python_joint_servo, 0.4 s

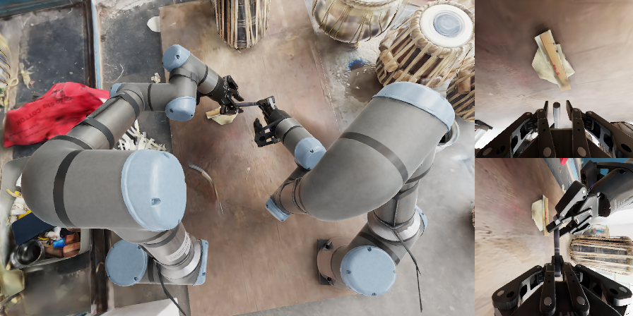R joints -42 -120 -143 48 73 -74, 507 -48 88, 73 40 -55, 52 19 83, 13. L joints -89 -109 -114 -49 56 -87, 516 28 63, -3 -55 -83, 100 -4 -1, 42. Camera 82 -3 968, 26 4 -97, 3 -100 -3
right.servo_j([-0.726, -2.102, -2.495, 0.843, 1.279, -1.293])
right.gripper.move(0.013)
left.servo_j([-1.561, -1.901, -1.993, -0.864, 0.984, -1.518])
left.gripper.move(0.042)

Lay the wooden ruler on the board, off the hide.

right.servo_j([-0.777, -2.023, -2.531, 0.717, 1.355, -1.156])
right.gripper.move(0.000)
left.servo_j([-1.567, -1.889, -1.984, -0.866, 1.073, -1.594])
